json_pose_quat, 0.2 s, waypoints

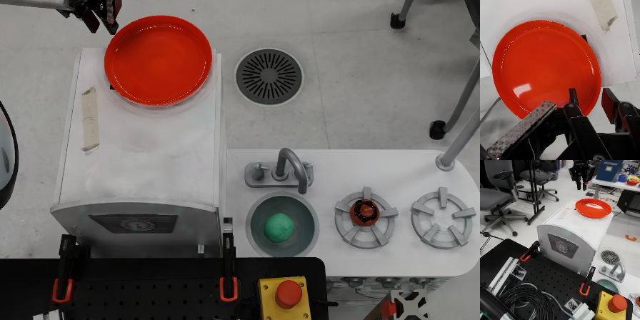R 658 90 94, -4 -23 -97, 25 94 -23, 32. Camera 91 -146 808, 43 1 -90, 3 -100 0
{"arm": {"position": [0.658, 0.090, 0.094], "rotation": [0.007, -0.129, -0.985, 0.116], "gripper": 0.032}}

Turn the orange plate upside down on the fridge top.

{"arm": {"position": [0.677, 0.122, 0.090], "rotation": [0.018, -0.127, -0.981, 0.146], "gripper": 0.030}}
